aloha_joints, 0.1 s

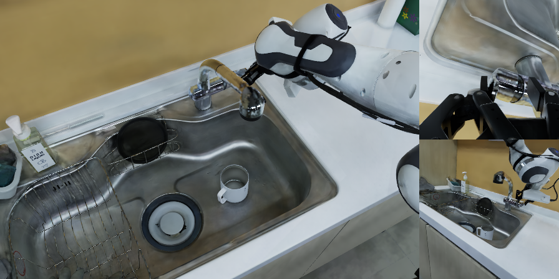R joints -7 43 0 -79 40 145 -64, 839 -43 81, 48 31 -82, -48 88 5, 50. Camera 239 391 815, 51 -27 -82, -48 -88 0
[-0.117, 0.757, 0.004, -1.371, 0.702, 2.530, -1.116, 0.57]

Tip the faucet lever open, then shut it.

[-0.111, 0.728, 0.012, -1.410, 0.709, 2.537, -1.120, 0.56]
